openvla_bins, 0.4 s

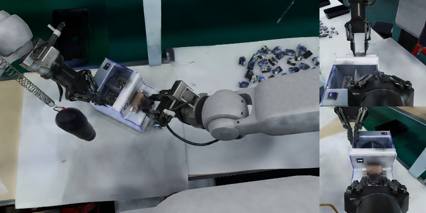R -40 -7 815, -59 -7 80, 46 -85 26, 36. L -143 -2 782, 62 51 59, -46 85 -25, 5. Camera 879, 0 -29 -96

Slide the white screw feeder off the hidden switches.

131 130 132 131 121 130 0 132 130 130 133 121 129 0
